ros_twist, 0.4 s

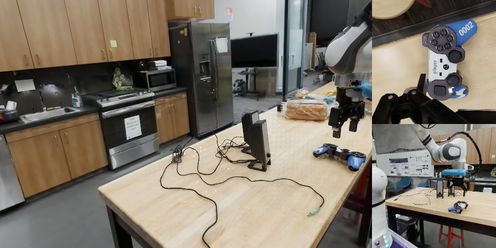R 398 -270 104, -1 0 -100, 10 100 -1, 88. Camera 66 550 413, 81 -50 -30, -54 -84 -8

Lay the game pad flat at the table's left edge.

twist: {linear: {x: 0.002, y: -0.013, z: -0.007}, angular: {x: 0.00, y: 0.00, z: 0.00}}
gripper: {position: 0.088}
